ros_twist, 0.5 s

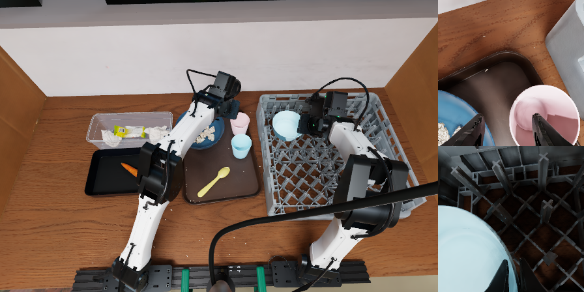R 482 -313 131, 61 13 -78, -3 -98 -19, 7. L 553 -52 142, 54 -31 -78, -38 -92 10, 34. Camera -13 2 849, 50 -1 -87, -3 -100 -1

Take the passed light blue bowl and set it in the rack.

right_twist: {linear: {x: -0.002, y: -0.003, z: 0.020}, angular: {x: 0.00, y: 0.00, z: 0.02}}
right_gripper: {position: 0.026}
left_twist: {linear: {x: 0.014, y: -0.024, z: -0.083}, angular: {x: 0.00, y: 0.01, z: -0.22}}
left_gripper: {position: 0.034}
